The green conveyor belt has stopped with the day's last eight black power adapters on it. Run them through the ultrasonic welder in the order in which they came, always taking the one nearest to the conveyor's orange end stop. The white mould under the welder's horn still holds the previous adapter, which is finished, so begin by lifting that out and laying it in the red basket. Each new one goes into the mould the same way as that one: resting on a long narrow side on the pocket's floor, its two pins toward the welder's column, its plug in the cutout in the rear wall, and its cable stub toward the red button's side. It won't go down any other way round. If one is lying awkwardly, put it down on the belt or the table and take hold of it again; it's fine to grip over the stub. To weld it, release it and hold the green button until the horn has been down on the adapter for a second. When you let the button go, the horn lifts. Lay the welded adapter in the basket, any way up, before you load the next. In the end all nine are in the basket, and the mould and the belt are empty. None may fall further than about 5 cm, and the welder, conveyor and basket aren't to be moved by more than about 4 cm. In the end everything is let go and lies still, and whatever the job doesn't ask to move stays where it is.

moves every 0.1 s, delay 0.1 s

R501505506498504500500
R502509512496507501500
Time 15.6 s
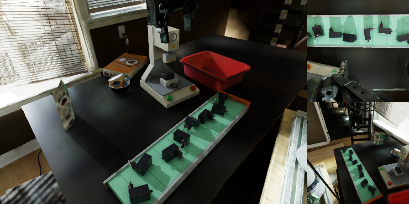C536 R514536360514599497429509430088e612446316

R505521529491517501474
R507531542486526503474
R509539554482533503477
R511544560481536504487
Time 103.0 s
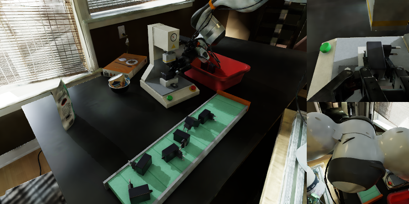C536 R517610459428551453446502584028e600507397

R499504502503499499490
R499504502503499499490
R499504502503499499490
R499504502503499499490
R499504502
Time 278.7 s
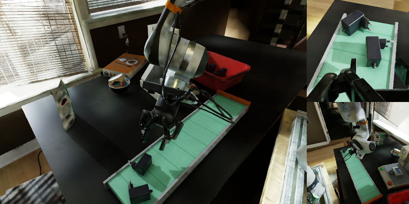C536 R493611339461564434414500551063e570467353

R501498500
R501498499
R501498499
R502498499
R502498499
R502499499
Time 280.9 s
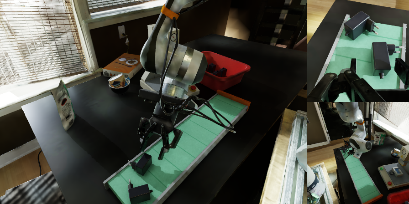C536 R491615331463566434414502551063e567469352

R489512501
R490510502500500503500
R490508502500500503500
R491508502500500503500
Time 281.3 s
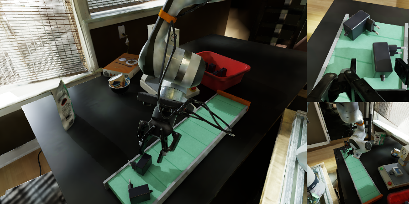C536 R491616331463566434414502551063e566470352

R491508501500500503500
R493508501500500503460
R495507500499500502460
R497504500499500501460
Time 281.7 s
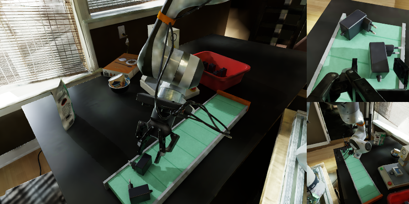C536 R489618331462565434414501551050e565471353

R498501500500500500460
R499499501500500500460
R500497501500500500468
R502494500500500500472
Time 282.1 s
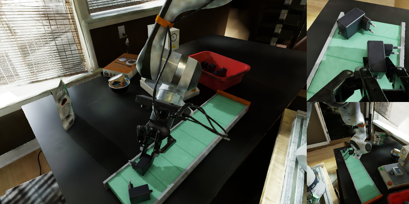C536 R488618331461564434414500551028e565472354

R502491500500500500472
R502483502500500500472
R503475504
R509470520499503501490
R516467536498505501490
R532468556496508501490
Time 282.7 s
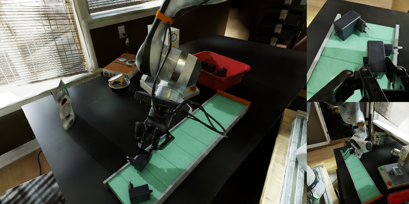C536 R487615336458564436415497553028e567470354

R545471571495509502490
R556474576495509501490
R561475576495508502490
R563476571496507502490
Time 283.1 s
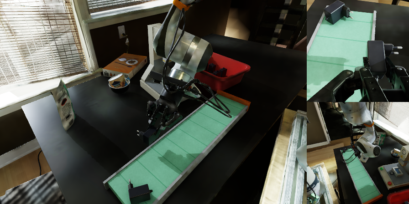C536 R500609364448561440423497564028e577467360

R562476567497506501490
R560477565498505501490
R558477565498505500490
R554478568498505500490
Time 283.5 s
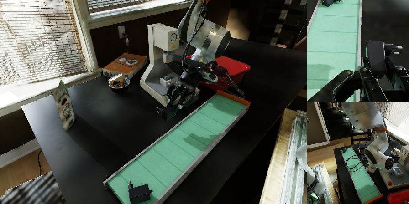C536 R515606384442560445428496570028e586466365

R553479571498505500490e520502513
R549481573497505499490e517507517
R546485575497505498490
R539490578496506497490
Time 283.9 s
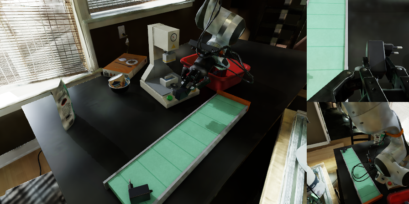C536 R531599412436560452435492576028e592467370

R534495581495506496490
R521500583495507495490
R510504585495507494490
R494508581495507493490
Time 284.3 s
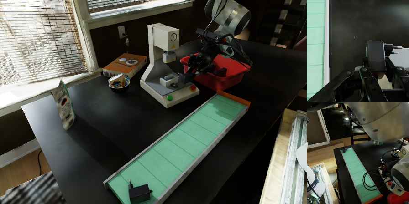C536 R536597438432561460444492582028e594475378

R482511576494506493490
R474514562494504493490
R470516550494503494490
R475518534495502494490
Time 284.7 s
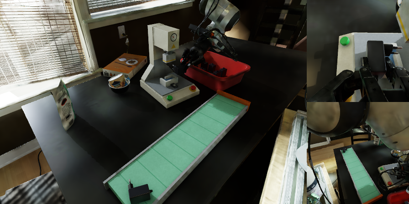C536 R528600457432563464449494586028e592486386

R480517522495500495490
R488514512495499496490
R494511507495499496490
R499508503495499496490
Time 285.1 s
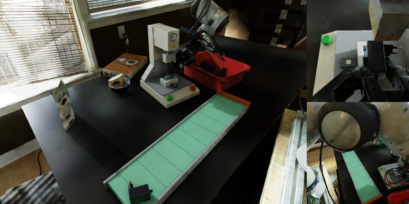C536 R522604462432564463449495586028e589493389

R502505500496499496490
R504502499496499496490
R505501497496499496490
R506500497496499496490
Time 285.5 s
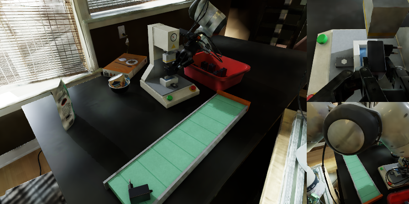C536 R521605463432564464449495586028e588495390

R506501496495499496490
R506501496495499496490
R507501497496499497490
R506501498498499498490
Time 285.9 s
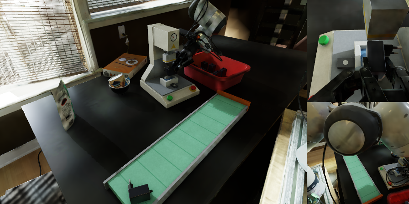C536 R521605462434564461449499586028e588495390

R505501499
R503500500
hold
hold
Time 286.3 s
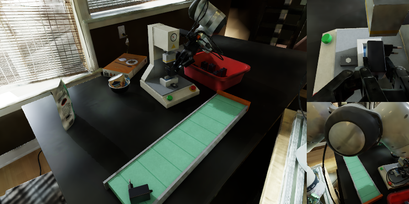C536 R522605462435565460448501586028e588496390

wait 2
R498500498
R496501497
R491502494500499500490
R487504491500497501490
R485505489500497500490
R485505490501497500490
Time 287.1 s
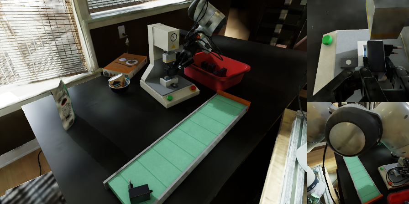C536 R521605460435564459447501585028e588496390

R489504494
R493503497
R496502499
R497502500
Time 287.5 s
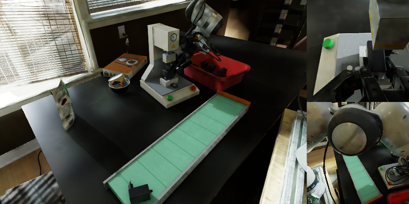C536 R518606459436564458446501584028e587497390

R497502500
R497502500
R497503501
R498505501
R498508502
R498511502
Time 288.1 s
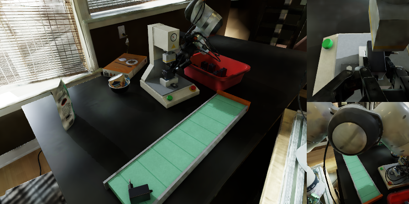C536 R518607459436564458446501584028e586497390

R498514502
R497515502
R496513502
R497512502
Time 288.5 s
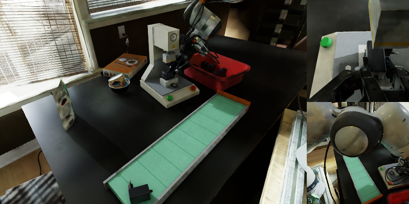C536 R517609459436565458446501584028e586499391

R499509502
R499505502
R499503502
R499503502
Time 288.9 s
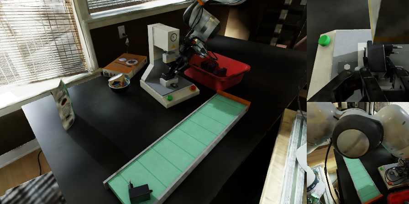C536 R517611459436565458445501584028e586500391

R499503502
R499503502
R499503502
R499503502
R500501501500500500520
R500499500500500500520
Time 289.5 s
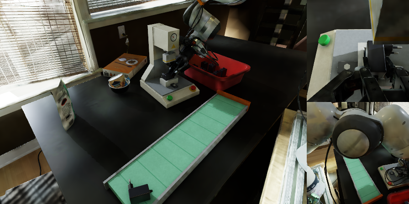C536 R517611459436565458445500583028e586500391

R500499500500500500520
R500498499500500500512
R504494500
R507490502
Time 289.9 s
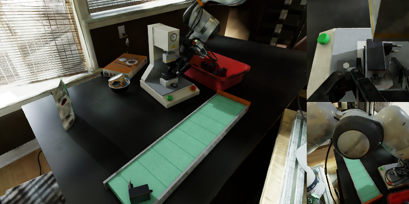C536 R517611459437565458445500584047e586500391

R516481506
R525473510
R540470498
R552468483498499499500
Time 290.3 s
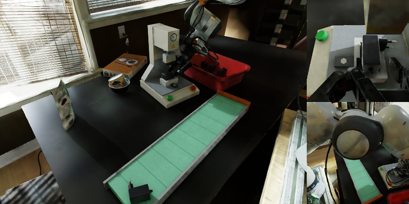C536 R522609463437566460446499584047e588497391

R560472459498499499460
R564475439498499498460
R555481419499499497460
R545485407500500496466
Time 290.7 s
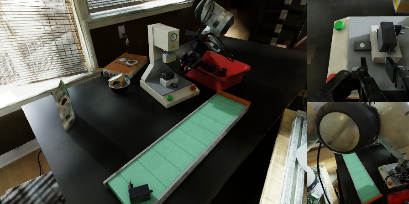C536 R538607453438567460445500584021e591487386

R520493400503500494475
R500500396504500492484
R471507410507500489493
R450512426509501487500
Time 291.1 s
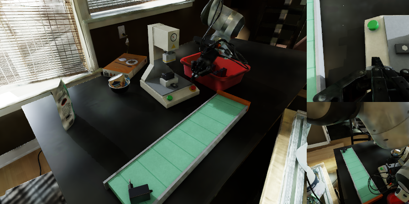C536 R536612430445575462444500583000e588476376

R442512452510501486500
R443512472509503486500
R456510488506504489500
R468510498504505492500
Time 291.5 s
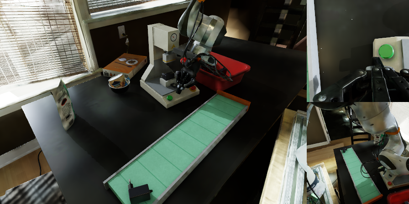C536 R519617421456585470442499582000e579473370

R484514505501504495500
R494518508500504497500
R499520508498503498500
R500520507498503499500
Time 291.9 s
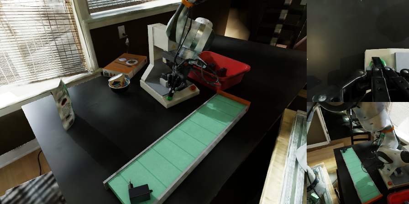C536 R514622423459587473443498582000e574476369

R499516506498503500500
R499515505498503500500
R500512504498503500500
R500512504498503500500
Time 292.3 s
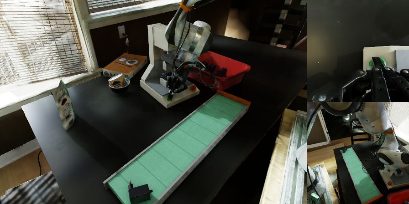C536 R513623423459587473443499582000e573478370

R500512504498503500500
R500512504498503500500
R500512504498503500500
R500512504499503500500
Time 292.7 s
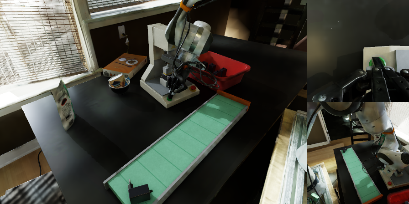C536 R513623423459587473443499582000e574478370

R500512504499503500500
R500512504499503500500
R500512504499503500500
R500512504499503500500
R500512504499503500500
R500512504499503500500
R500512504499503500500
R500512504499503500500
R500512504499503500500
R500512504499503500500
R500512504499503500500
R500512504499503500500
R500512504499503500500
R500512504499503500500
R500512504499503500500
R500512504499503500500
R500512504499503500500
R500512504499503500500
R500512504499503500500
R501508503499503500500
R502503502499503500500
R505491497499503500500
R508479493499503500500
R519462489498503500500
R531447485498503500500
R556441485496503501540
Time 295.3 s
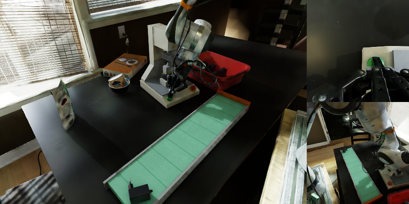C536 R516618425458587474444497583002e577473368

R575440484494502503540
R587447494492502506540
R591454504491501510540
R567463524489500513540
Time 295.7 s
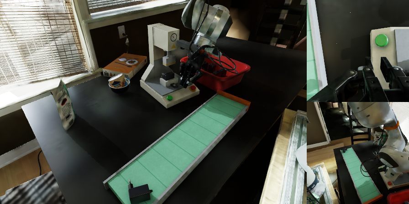C536 R539605429453584471446499584034e587467367

R541471540488500515533
R502482551489499514524
R473494559490498512516
R453507558491497510507
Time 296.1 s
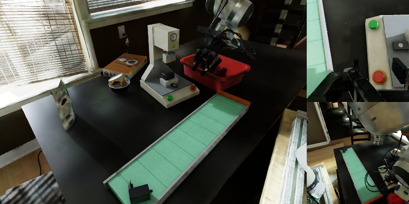C536 R544598445443574466446497584063e592473376

R441513556490498510500
R442516548490500509500
R448515541491501508500
R459514527492502506500
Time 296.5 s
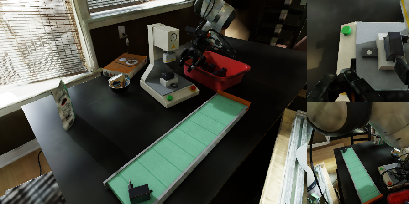C536 R529604457440569461444498583063e589487385

R467511515493502505500
R473508504494502504500
R477506497495502503500
R483502494495502502500
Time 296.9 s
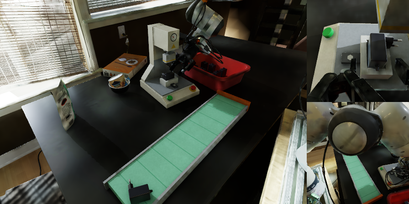C536 R520611459438567459443498582063e586498390

R487499495496503502500
R492496497496503501500
R495494499497503501500
R496493500497503500500
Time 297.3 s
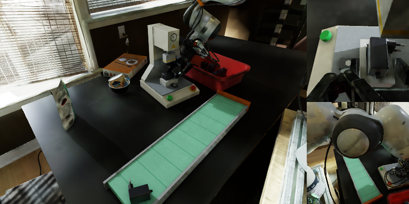C536 R518612458438566458443498582063e586500391

R497492500497504500500
R497493500497504500500
R497493499497503500500
R498494499498503500460
R499494498498502500460
